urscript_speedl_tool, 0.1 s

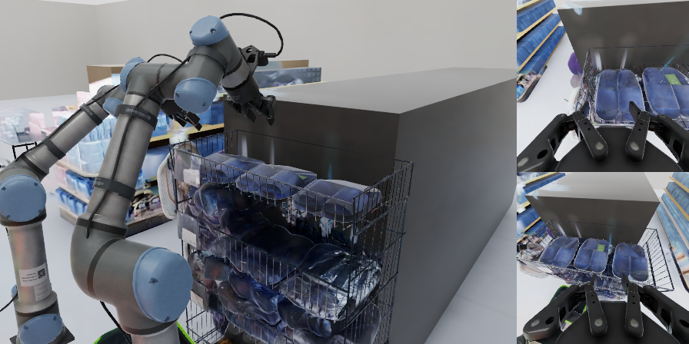R 10 182 1015, 37 70 61, 86 0 -52, 52. L -242 272 1375, 44 70 56, 76 3 -65, 80. Camera 1648, 0 31 95, 100 0 0

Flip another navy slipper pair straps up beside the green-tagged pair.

speedl(in_tool([0.000, 0.000, 0.000, 0.00, 0.00, 0.00]), a=5) # right
rq_move(103) # right
speedl(in_tool([-0.003, -0.003, -0.014, -0.07, -0.01, -0.02]), a=5) # left
rq_move(19) # left
